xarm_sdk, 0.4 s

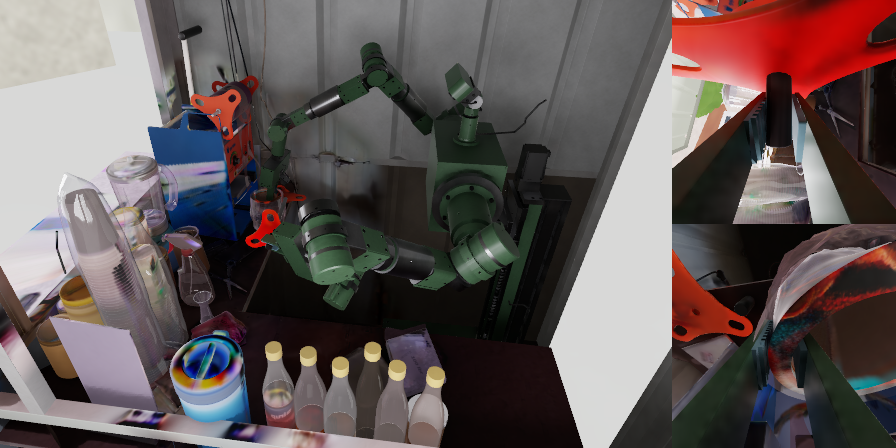R 595 -184 100, 21 -3 -98, 13 99 -1, 16. L 488 214 202, 83 -53 -20, -31 -14 -94, 17. Camera 185 1125 905, 11 -82 -56, -99 -14 0
right.set_servo_cartesian([595.3, -183.6, 100.5, -179.7, 12.5, 172.5])
right.set_gripper_position(161)
left.set_servo_cartesian([488.5, 213.5, 202.3, -101.8, -16.2, -119.1])
left.set_gripper_position(173)

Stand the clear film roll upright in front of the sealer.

right.set_servo_cartesian([595.6, -183.5, 97.2, -179.9, 12.5, 172.3])
right.set_gripper_position(0)
left.set_servo_cartesian([488.5, 213.5, 202.3, -101.7, -16.1, -119.1])
left.set_gripper_position(0)
